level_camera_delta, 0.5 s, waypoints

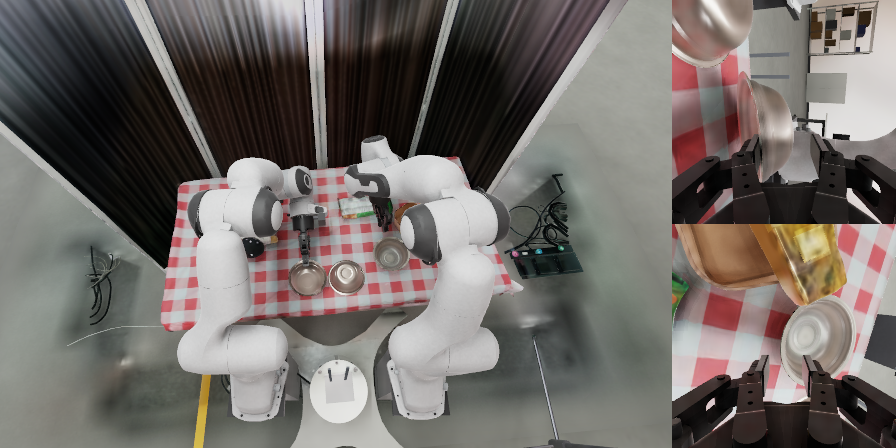R 166 1158 614, 16 89 -43, 32 -46 -83, 31. L -103 1163 473, 9 27 -96, 2 -96 -27, 44. Camera 1264, 0 88 47, 100 0 0

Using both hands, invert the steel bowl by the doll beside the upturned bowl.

R500500500500500500499 L499535501528501503528
